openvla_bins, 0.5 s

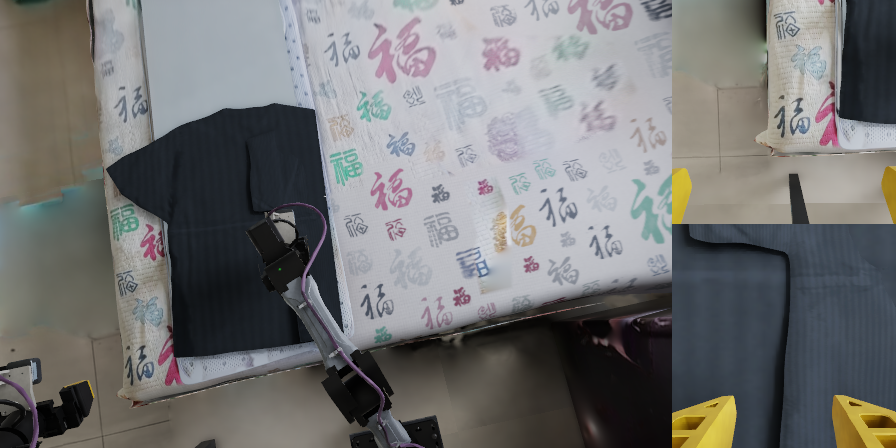R -115 54 1107, -6 -18 98, 99 -14 3, 46. L -501 298 827, -8 -24 97, 98 -20 4, 93. Camera 1200, 1 -22 -98

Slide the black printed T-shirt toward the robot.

127 127 161 128 128 131 123 128 128 128 128 128 128 255
